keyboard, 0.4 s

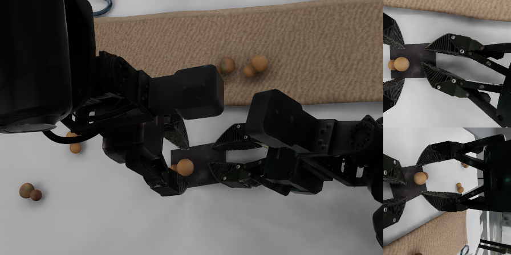R -258 700 290, -87 40 27, 29 0 96, 20. L -305 690 281, 1 100 -1, -1 -1 -100, 49. Camera 710, -36 84 41, 92 39 0

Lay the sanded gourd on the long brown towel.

R> x1 L> x4
